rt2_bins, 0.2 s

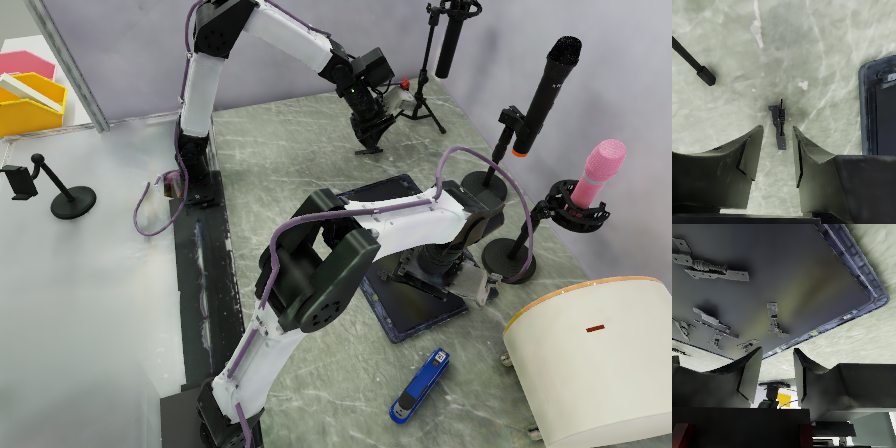R 365 -125 67, -2 18 -98, -69 -71 -12, 42. L 447 270 36, 50 -7 -86, -14 -99 0, 37. Camera 118 -482 741, 19 59 -79, 96 -29 1

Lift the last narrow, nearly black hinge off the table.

0 131 129 131 129 125 128 131 128 128 126 128 128 128 147
